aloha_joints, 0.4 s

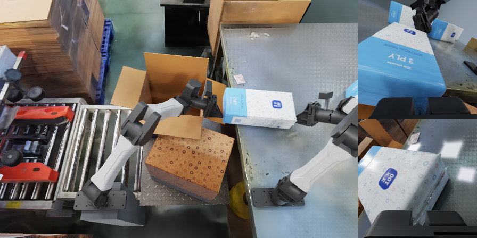R joints -43 119 79 -56 -56 -61, 325 -491 361, 53 64 -56, 43 -77 -48, 0. L joints -41 152 112 17 59 -1, 362 -163 343, -21 -96 -20, -93 13 34, 0. Camera -122 46 1212, 48 -1 -88, -2 -100 0
[-0.720, 2.658, 1.959, 0.304, 1.030, -0.018, 0.00, -0.752, 2.075, 1.379, -0.974, -0.978, -1.073, 0.00]

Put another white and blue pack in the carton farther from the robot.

[-0.733, 2.521, 1.881, 0.202, 1.211, -0.095, 0.00, -0.740, 2.004, 1.319, -1.226, -1.090, -0.992, 0.00]
